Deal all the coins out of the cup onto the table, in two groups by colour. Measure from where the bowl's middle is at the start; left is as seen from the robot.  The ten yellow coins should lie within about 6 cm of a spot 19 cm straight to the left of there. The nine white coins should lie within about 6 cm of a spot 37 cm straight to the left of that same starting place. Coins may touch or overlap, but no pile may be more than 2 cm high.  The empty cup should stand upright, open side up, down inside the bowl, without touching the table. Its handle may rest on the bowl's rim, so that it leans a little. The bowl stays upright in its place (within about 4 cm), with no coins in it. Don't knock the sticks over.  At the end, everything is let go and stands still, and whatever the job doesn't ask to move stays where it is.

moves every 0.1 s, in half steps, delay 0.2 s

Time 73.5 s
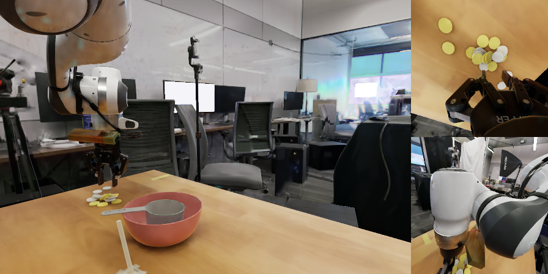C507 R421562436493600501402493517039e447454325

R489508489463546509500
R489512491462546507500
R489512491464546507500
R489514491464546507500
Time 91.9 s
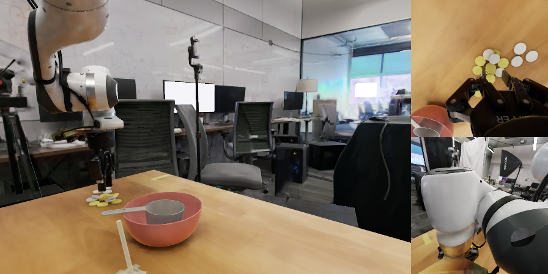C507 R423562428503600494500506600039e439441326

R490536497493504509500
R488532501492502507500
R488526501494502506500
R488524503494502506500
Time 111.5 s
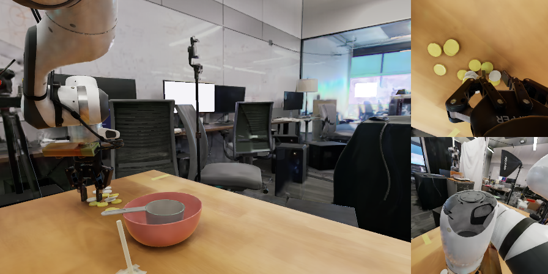C507 R414569423502600500401502510040e446448323

R490476505501500510479
R488442501499500514488
R478434526498496526490
R473434546497492534490
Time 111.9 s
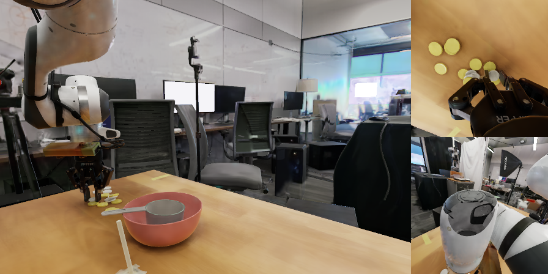C507 R414568425501600501401501510027e446448323

R474448558495488536490
R471486570493486539490
R464520577493486539490
R462544579493486539490
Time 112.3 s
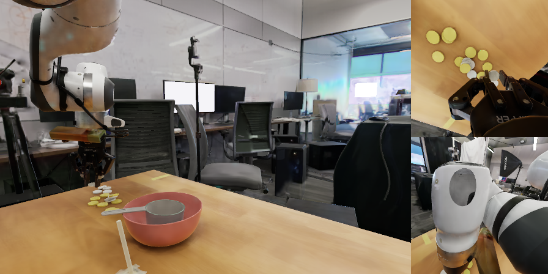C507 R412559431490600502401490508027e447449323

R466552557492490529490
R476550534493494521490
R487538513493496515490
R496524502493496511490
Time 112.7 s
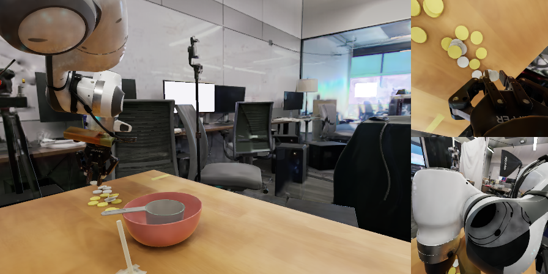C507 R408564441478598501402478503027e445459329

R504512498494496506514
R506506496494496506513
R504482494493496511512
R504460494493496517500
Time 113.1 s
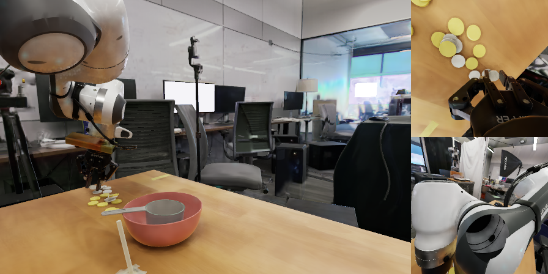C507 R407566442476597501403476503031e444463330

R505452482495482512500
R510452471499466508500
R515464457500454502500
R518474447502450498500
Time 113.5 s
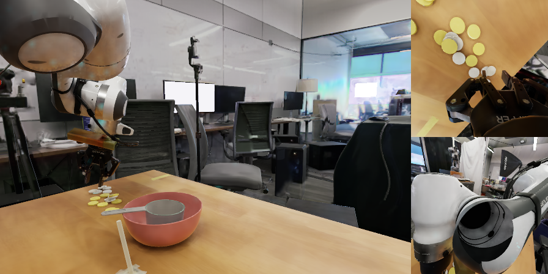C507 R407562443474597500403474497039e445462329

R522482438502446494500
R525486434503446492500
R527490434503444490500
R529490434505444488500
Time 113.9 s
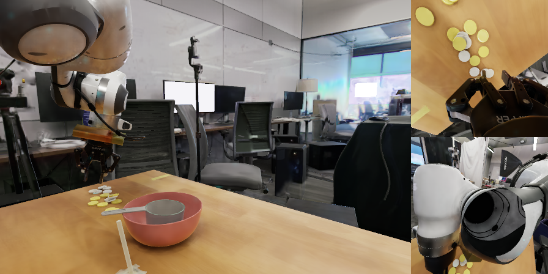C507 R409560438477597498406477477039e447460327

R529492434505444486500
R527492436505444482500
R528496438505444482500
R526498442505444484500
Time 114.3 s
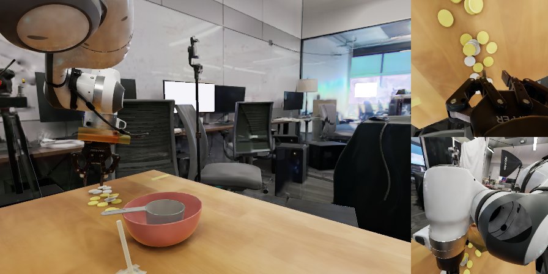C507 R412561431486599497415486450039e450457323

R521494456503460490500
R519498462503464492500
R518500469504464494500
R516502473506464494500
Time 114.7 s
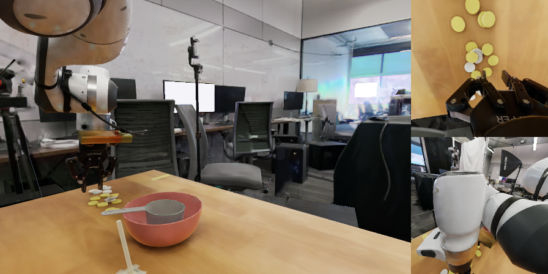C507 R415562424494600496427493432039e452454320

R515500481506474496500
R513502487504476498500
R513502489504476498500
R514506493504474496500
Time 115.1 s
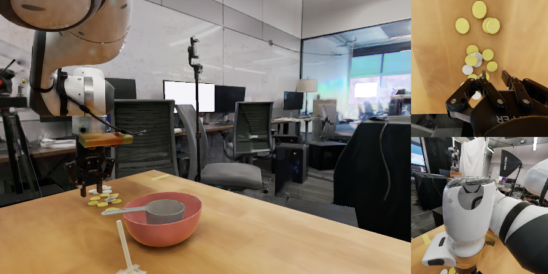C507 R415564421497600497436496424039e453453318

R514508493506474496500
R512508495506476496500
R510502495504484498500
R510496497502490500500
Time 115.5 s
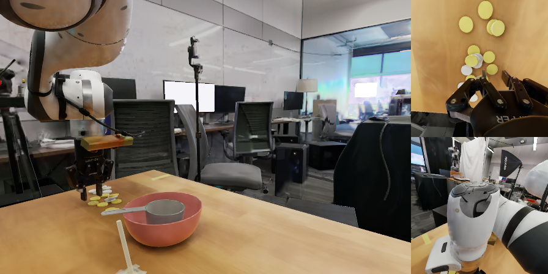C507 R416566420499600498444498417039e453454318

R510492499502492500500
R510490501502494500500
R510490501
R510490501
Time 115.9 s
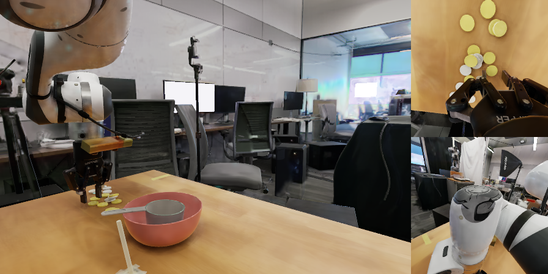C507 R416567420500600499447499415039e453454318

R510490499
R506492500
R502496498
R498498498
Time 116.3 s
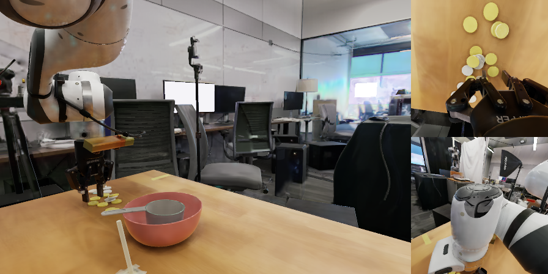C507 R417566420501600500449500414039e453453317

R496498498
R496498500
R496498500
hold
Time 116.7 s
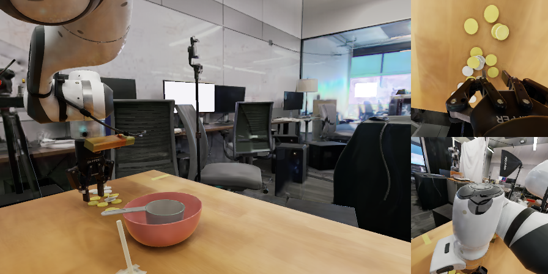C507 R418566420501600500449500414039e453453317

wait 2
R496506500
R494512502
R494518502
R496524502
R496526502
R496528502
R494528506
R495528508
R495528508
R495528510
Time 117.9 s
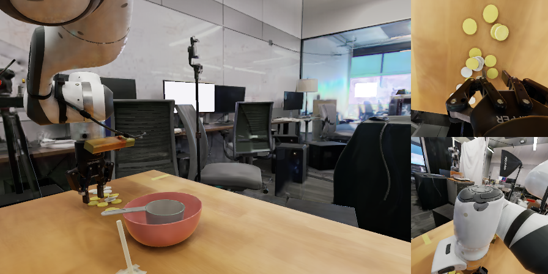C507 R418567419501600499449500414039e453453317

R495528510
R495528512
R497526512
R497524514
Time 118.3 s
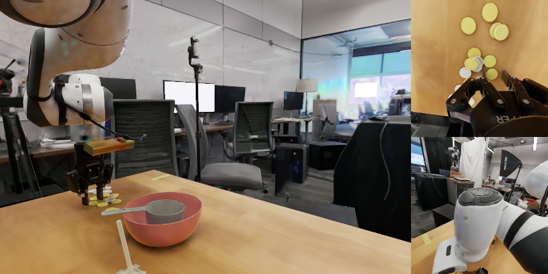C507 R417569419500600499449499414039e453453317

R499522514502500500477
R499520514502500500477
R499486510502500500480
R498452506500500500489
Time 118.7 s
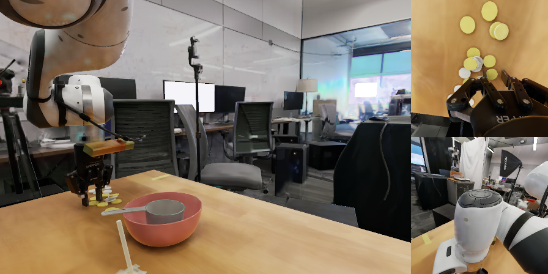C507 R417569419500600499449499414032e453454317

R500456502
R504462498
R507478489
R505490484
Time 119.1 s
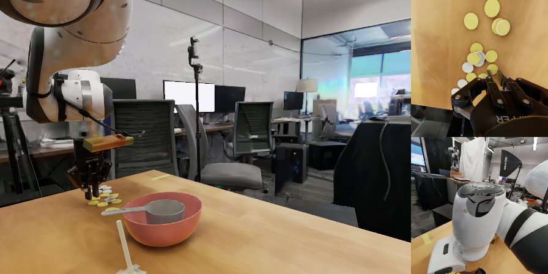C507 R416565421499600502449501414016e453453317

R505494482494500498500
R503494482494500498500
R503492486
R503492492
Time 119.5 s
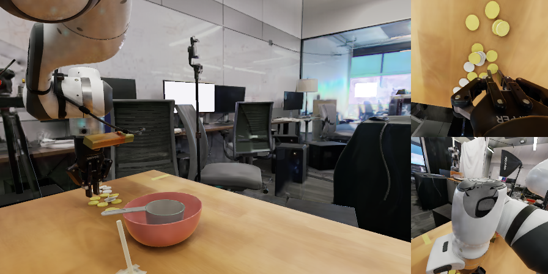C507 R416564421499600501449501414016e453452316

R502494496
hold
hold
hold
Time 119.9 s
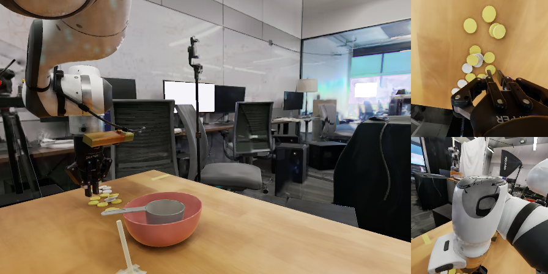C507 R417563419500600499449499414016e453451316

hold
hold
R500508502500500500523
R500514504500500500523
R500520504500500500520
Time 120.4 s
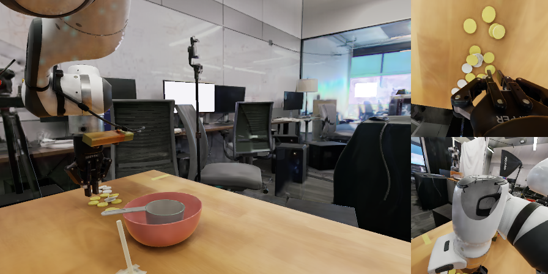C507 R417563419500600499449499414017e453451316

R500520504500500500512
R500520504
R498516506
R497516508
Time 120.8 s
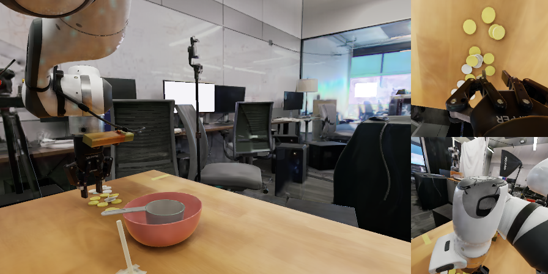C507 R417563419500600499449499414039e453451316

R497514508
R497510510
R499506512
R501504514
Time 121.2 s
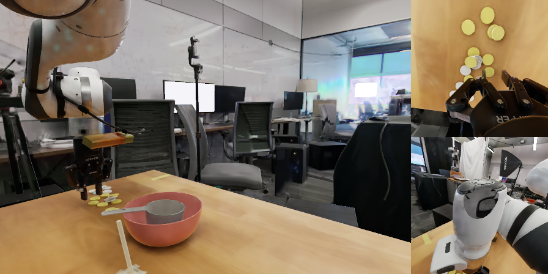C507 R417565418500600498449499414039e453451316

R503502512
R503502508
R500502504
hold
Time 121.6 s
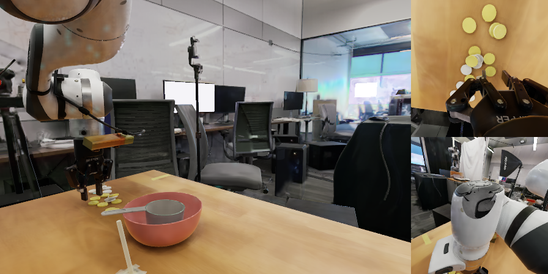C507 R417565419500600499449499414039e453452317

hold
hold
hold
R498494502502518500500
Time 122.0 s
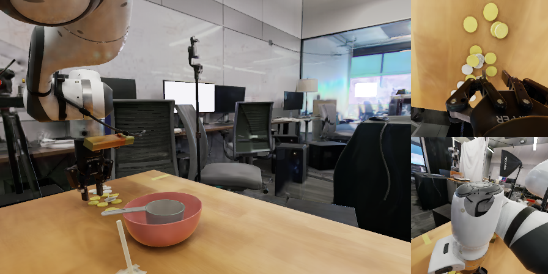C507 R417566420500600499449499414039e453453317

R498488506502534502500
R497486510504548502500
R495486512502556502500
R495488514502558502500
R493490515502560502500
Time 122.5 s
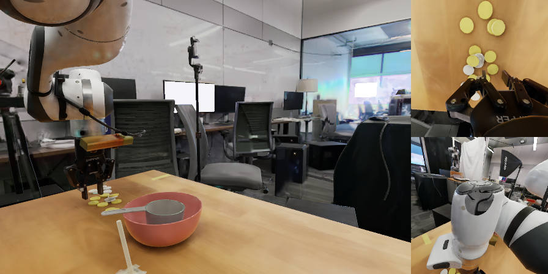C507 R416565422499600502435500424039e453453317

R491494517502560502500
R493496515502562502500
R497496508500544500500
R499498508500544500500
